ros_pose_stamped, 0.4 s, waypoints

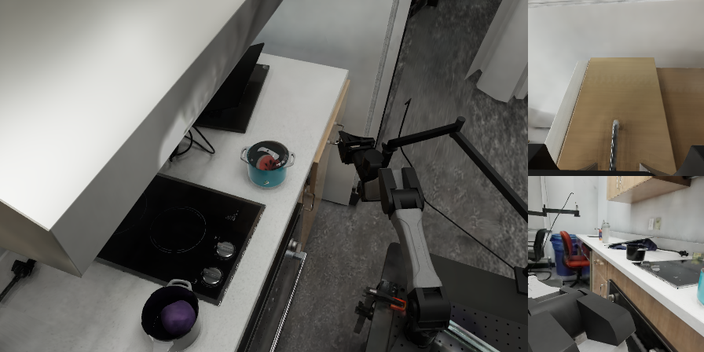R 499 -484 -117, 73 -68 6, 4 -4 -100, 46. Camera 68 515 883, 40 -52 -75, -79 -61 0
pose: {position: {x: 0.4993, y: -0.4845, z: -0.1172}, orientation: {x: -0.276, y: 0.627, z: -0.667, w: 0.293}}
gripper: {position: 0.0457}

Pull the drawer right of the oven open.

pose: {position: {x: 0.4993, y: -0.4845, z: -0.1172}, orientation: {x: -0.271, y: 0.630, z: -0.668, w: 0.290}}
gripper: {position: 0.0020}
